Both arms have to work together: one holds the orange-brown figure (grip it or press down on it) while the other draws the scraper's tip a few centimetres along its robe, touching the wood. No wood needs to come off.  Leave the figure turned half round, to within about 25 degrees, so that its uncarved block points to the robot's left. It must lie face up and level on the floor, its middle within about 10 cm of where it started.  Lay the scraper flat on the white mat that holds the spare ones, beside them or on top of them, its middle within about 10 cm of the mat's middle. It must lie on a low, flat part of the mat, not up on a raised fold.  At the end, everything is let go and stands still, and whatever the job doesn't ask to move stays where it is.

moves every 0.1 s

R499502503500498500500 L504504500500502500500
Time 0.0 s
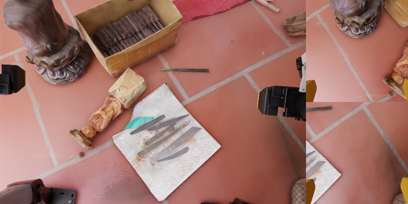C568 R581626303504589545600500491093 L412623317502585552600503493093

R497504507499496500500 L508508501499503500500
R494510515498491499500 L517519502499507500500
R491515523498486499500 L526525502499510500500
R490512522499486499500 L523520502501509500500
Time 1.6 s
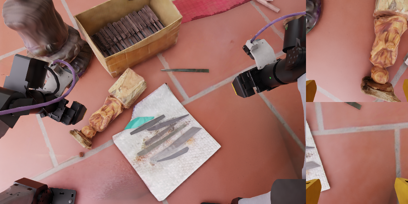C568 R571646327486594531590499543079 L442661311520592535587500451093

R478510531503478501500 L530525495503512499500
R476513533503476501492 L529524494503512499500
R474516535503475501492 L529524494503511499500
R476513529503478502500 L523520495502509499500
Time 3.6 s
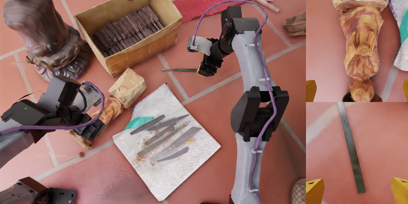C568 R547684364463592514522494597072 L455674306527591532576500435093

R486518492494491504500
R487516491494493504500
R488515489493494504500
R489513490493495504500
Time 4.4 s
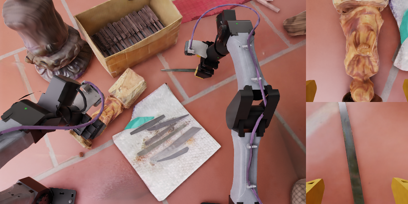C568 R545690365461592510516496599072 L455674306527591532576500435093

R491511488493497503500
R491509488493497503500
R491509488493497503500
R492508489494497503500
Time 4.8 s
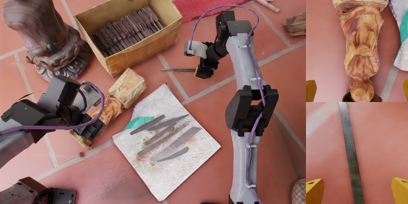C568 R545691365461592509516497599072 L455674306527591532576500435093

R491506489494498503500
R491505489494498503500
R492505490495498503500
R494504492496498502500
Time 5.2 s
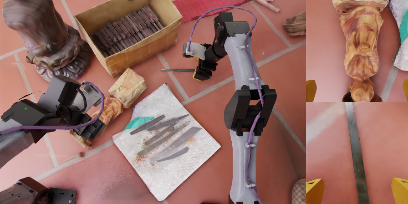C568 R543692363460591505515501599072 L455674306527591532576500435093

R497501495498499502500
R500501497
hold
R502501499
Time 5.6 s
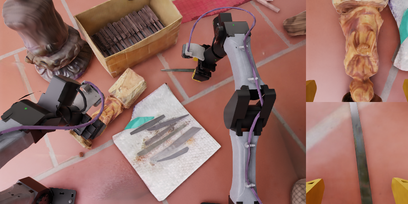C568 R543692362458591504514502599072 L455674306527591532576500435093

R502502499
R502501500
R502498502
R502495504
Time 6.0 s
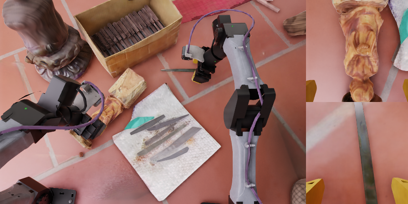C568 R543694361458591502514505599072 L455674306527591532576500435093

R501495505
R500495504
R500500507504499500490 L505497510506500498500
R500506509506498500490 L510495521511500495500
R500509506504498500495 L511504520511500495500
R500509502 L510513516509499496500
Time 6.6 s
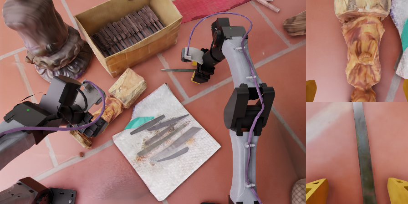C568 R542698362458591502512503599063 L456675309530588537576501435093

R500501504503499500500 L507523507505499498500
R501501503 L505528502503499499500
R501503501 L503527499501500500500
R501504500 L502524498501499501500
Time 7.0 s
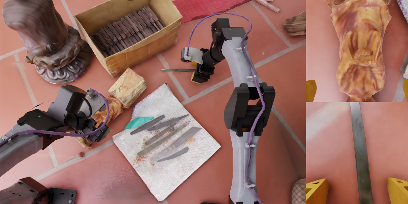C568 R542698363457590504512501599063 L457686307529589535576500435093

R501505499 L502517500501499501500
R502506499 L501513501501499501500
R502507498 L500511502
R502508498 L500507503
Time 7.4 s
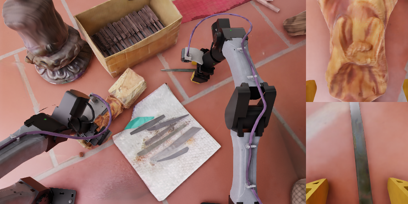C568 R542698363456590505512500599063 L457692305529590533576499436093

R502509498 L499507501501499501500
R503510498498500498500 L499505502
R503511498498500497500 L498506501500500502500
R503511498498500497500 L498505501
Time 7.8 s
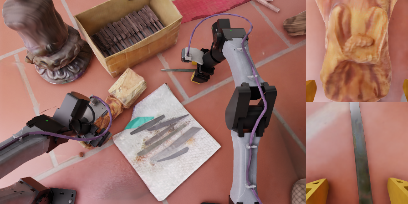C568 R542698363456590505512500599063 L456694305528591532577499436093

R503512497498500497500 L498504501
R503513497498500497500 L498503500501500502500
R503514496497500497500 L498502500
R503515495497500497500
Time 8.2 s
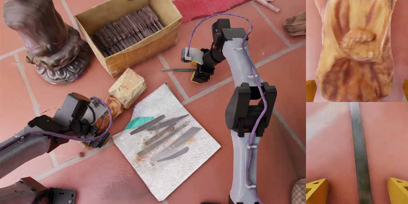C568 R542698363456590505512500599063 L456695304528591531577498436093

R504515495497500497500 L499499502
R503515495497500497500 L499498503
R503515495497500497500 L499498503501500501460
R503515495497500497500 L499498502501500501460
R503515495497500497500 L499498502501500501460
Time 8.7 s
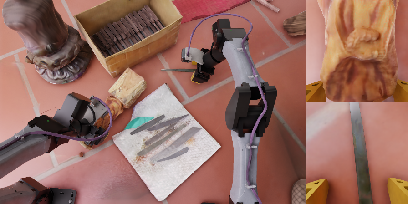C568 R542698363456590505512500599063 L456695304527591531577499436067

R503515495497500497500 L500497502501500501460
R503515495497500497500 L500497502501500501460
R503515495497500497500 L500498502501500501460
R503515495497500497500 L500498502
R503515495497500497500 L501498502
R503515495497500497500 L501497502
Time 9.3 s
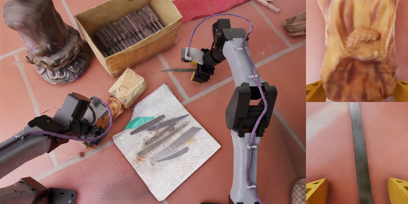C568 R542698363456590505512500599063 L456695304527591531577499436067

R503515495497500497500 L501497502
R503515495497500497500 L501497502
R503515495497500497500 L501498502
R503515495497500497500 L500498502
R503515495497500497500 L501498502
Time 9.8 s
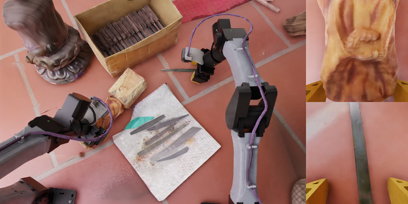C568 R542698363456589505512500599063 L456695304527591531577499436067

R503515495497500496500 L501498502
R503515495497500496500 L501498502
R503515495497500496500 L501498502
R503515495497500496500 L501499501
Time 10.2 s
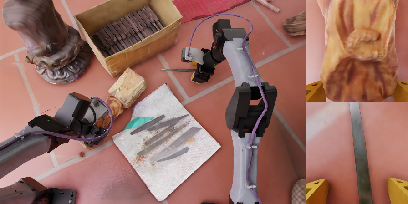C568 R542698363456589505512500599063 L456695304526591531577499436067

R503515495497500496500 L501498501
R503515495497500496500 L500499501
R503515495497500496500 L500499501
R503515495497500496500 L500499501
R503515495497500496500 L501499501
R503512496496500497495 L500499501
R502510496495500497495 L500499501
R502509496496500497492
R502510496496500497492 L501499501
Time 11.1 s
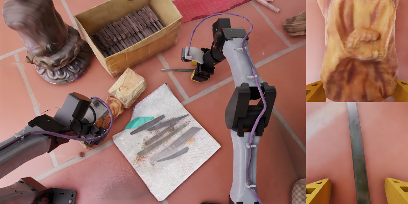C568 R542698363456589505512500599054 L456695304526591531577499436067

R502510494495500496492 L500499501
R502510494495500496492
R502510494496500497492
R502510493496500497492
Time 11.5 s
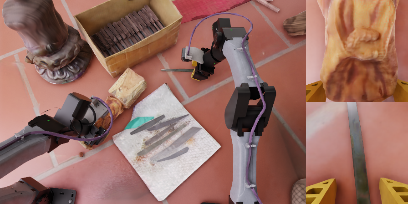C568 R542698363456590505512500599043 L456695304526591531577499436067

R502510494496500497492
R501510494496500498492
R501509495496500498492
R501509495497500498492
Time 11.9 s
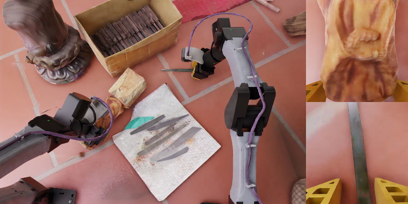C568 R543698363457590505512501599032 L456695304526591531577499436067

R501509495497500499492
R501508495497500499492
R500508495497500499492
R501508495497500499492
